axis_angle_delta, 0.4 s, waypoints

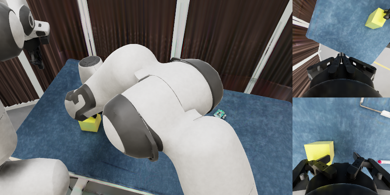R 409 238 58, 0 -1 -100, 11 -99 1, 85. L 514 560 204, 0 1 -100, -88 -48 -1, 1. Camera -99 -95 872, 63 18 -75, 28 -96 0

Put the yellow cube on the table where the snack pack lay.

right position: -0.5 0.2 3.1; rotation: 1.00 0.08 0.00 0.7; gripper: 8.5
left position: 0.0 0.0 0.0; rotation: -0.33 0.83 0.45 0.2; gripper: 0.0
